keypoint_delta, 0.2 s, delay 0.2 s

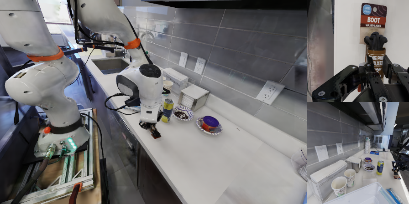R 36 467 449, 9 97 22, 77 -21 60, 20. Camera 523, 5 57 82, 100 -9 0

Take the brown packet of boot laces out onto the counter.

R505524496480504488513496516
